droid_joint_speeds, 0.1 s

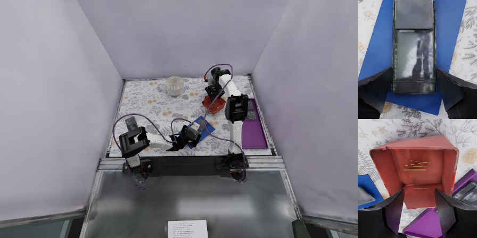R joints 6 131 121 -70 -5 -22, 453 -252 92, 17 10 -98, 48 -88 0, 51. L joints -72 102 45 16 -26 -21, 193 -67 25, 63 -50 -59, -62 -79 0, 76. Camera -179 -20 952, 49 4 -87, -3 -100 -6

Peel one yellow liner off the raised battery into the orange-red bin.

[0.00, 0.00, 0.00, -0.01, 0.00, 0.00, 0.48, 0.00, 0.00, 0.00, 0.00, 0.00, 0.00, 0.38]
